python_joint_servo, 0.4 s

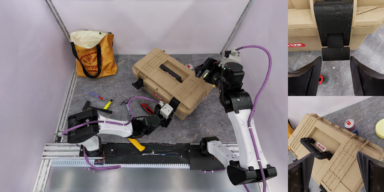R joints 6 55 70 -34 3 26, 306 -255 354, 95 8 -32, -6 -92 -40, 82. L joints -76 92 41 33 -30 -7, 181 -95 138, 69 -68 -26, -71 -70 -3, 50. Camera -166 9 954, 49 3 -87, 1 -100 -3
right.servo_j([0.108, 0.960, 1.228, -0.598, 0.054, 0.446])
right.gripper.move(0.082)
left.servo_j([-1.332, 1.609, 0.719, 0.583, -0.525, -0.117])
left.gripper.move(0.050)

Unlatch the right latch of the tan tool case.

left.servo_j([-1.340, 1.573, 0.744, 0.579, -0.563, -0.111])
left.gripper.move(0.044)
